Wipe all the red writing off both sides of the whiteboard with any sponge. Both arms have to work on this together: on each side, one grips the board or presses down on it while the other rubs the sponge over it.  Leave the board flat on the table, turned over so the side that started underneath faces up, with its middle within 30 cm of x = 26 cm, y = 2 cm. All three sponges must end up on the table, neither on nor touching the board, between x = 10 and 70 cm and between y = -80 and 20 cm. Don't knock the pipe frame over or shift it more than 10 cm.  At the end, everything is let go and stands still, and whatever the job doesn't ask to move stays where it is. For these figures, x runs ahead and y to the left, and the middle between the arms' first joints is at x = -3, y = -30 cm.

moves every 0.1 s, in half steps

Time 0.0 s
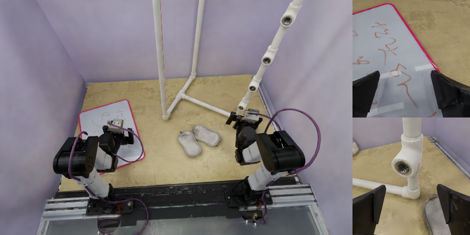C556 R581701386523497597597506477089 L430722375510527596599502489089

R500498482490498499488 L479490481493496499482
R501498463479494500488 L458480463484494499482
R501492448472492499491 L437468447480490498487
R497496441466490499487 L430468440477490498485
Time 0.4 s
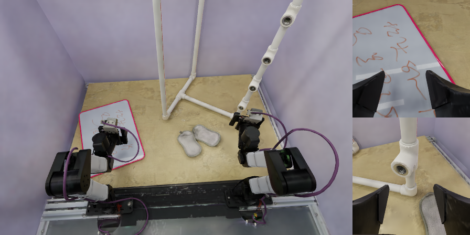C556 R583695381522499598597505478076 L423716372505528596600501495070

R488528438452488497488 L435500429467492498485
R484558443443488498491 L448528429459496495489
R479560454447480496489 L448530429456496495484
R474542466459474498490 L447516434457496494485
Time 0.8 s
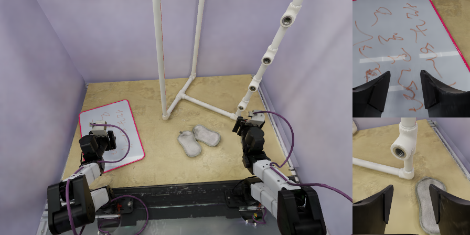C556 R581698373516517597599500483059 L412717361498543590600500502048

R473528476470470497493 L449504443464496495490
R471512482480466498490 L448500441466496496485
R468498488489460498491 L450506436464498495485
R466486493494458497493 L447504434466496493489
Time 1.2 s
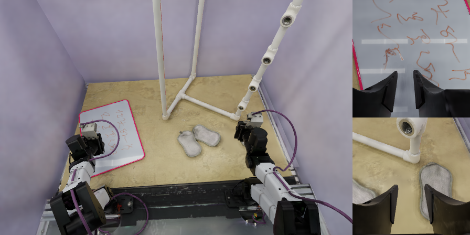C556 R580704369504530595600500496046 L402718352492558581599499510029

R461480495500456497490 L441498434467496495485
R456476495503452497490 L444496434469496496485
R456474495503452497493 L448498438470498495489
R453474496504448496490 L450504436467498495486
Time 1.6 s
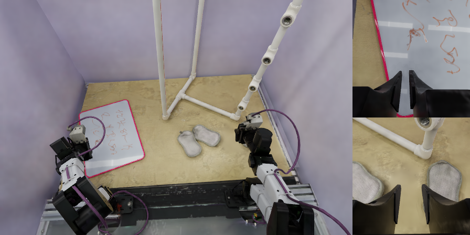C556 R576705366487533593599501513035 L391718343487570570598500518011

R450474493504446496491 L447506436466496493487
R454472497505452497493 L459502450473498494493
R454474497505454497490 L458512451484502497500
R456474495505454497491 L453524450492504500500
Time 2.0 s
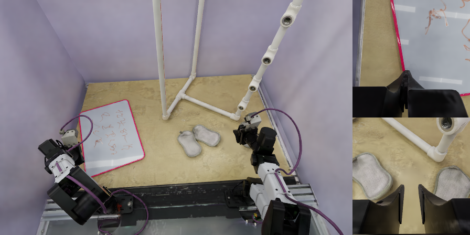C556 R572705365470533589595501532022 L383720334487579560598500522000

R457478494503454497493 L446532446497504500500
R454480491503448497491 L464532468500508500500
R451480489503444497491 L484528491504512501500
R445482486503438497484 L498522509509514502500
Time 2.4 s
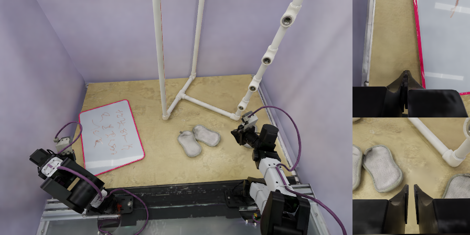C556 R567705363452536580586502550007 L378726328487581557597500522000

R444484482503436497490 L502524510509510502500
R457484485504450498500 L503524508508506500500
R468480490508466500500 L500520508508504500500
R481478494508478500500 L502518507505504497500
